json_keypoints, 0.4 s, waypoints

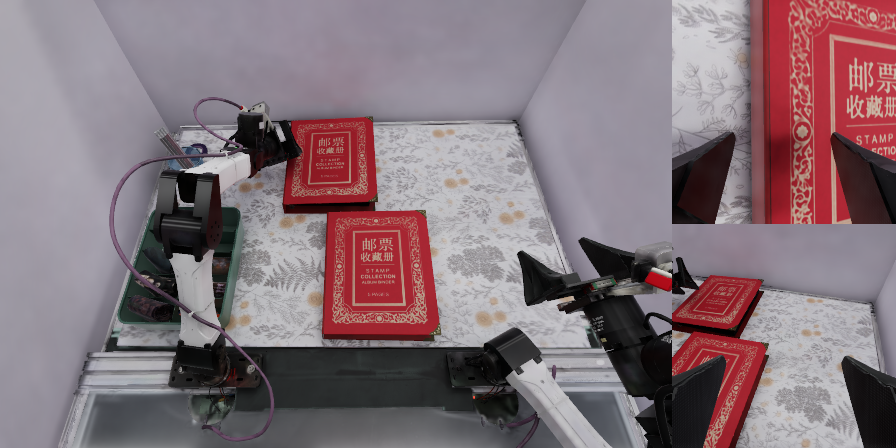R 110 -295 374, 98 21 5, 21 -98 2, 93. L 577 183 79, 77 -27 -57, -1 -91 42, 80. Camera -128 21 852, 52 2 -86, 0 -100 -2
{"right": {"points": [-7.3, -319.5, 367.3, 98.4, -239.7, 372.5, 121.5, -349.8, 375.2]}, "left": {"points": [483.8, 215.5, 148.1, 576.4, 137.4, 100.4, 577.2, 228.7, 58.5]}}

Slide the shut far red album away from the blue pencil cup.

{"right": {"points": [-7.3, -319.5, 367.3, 98.4, -239.7, 372.6, 121.5, -349.8, 375.2]}, "left": {"points": [483.6, 204.6, 121.5, 575.6, 126.6, 73.1, 576.2, 217.5, 31.2]}}
